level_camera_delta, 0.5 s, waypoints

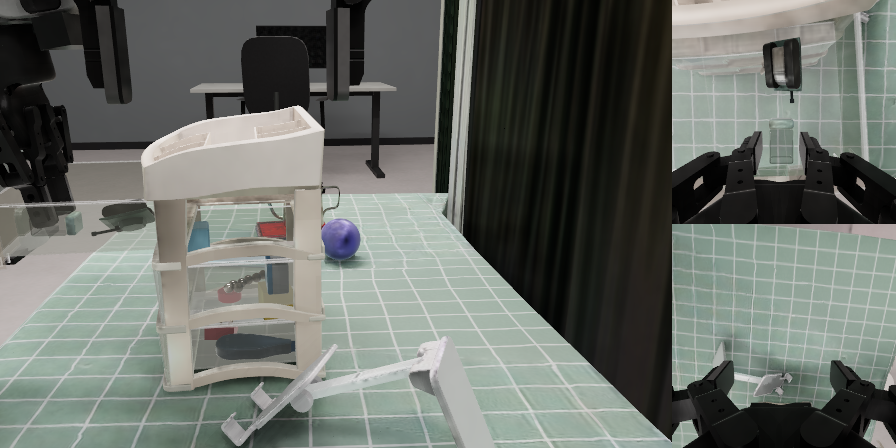R -45 15 255, 0 100 0, -99 0 -16, 85. L -270 139 532, 16 99 1, 5 1 -100, 34. Camera 308, 0 29 96, 100 0 0

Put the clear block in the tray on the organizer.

R500499501501501500499 L501507499500500500466
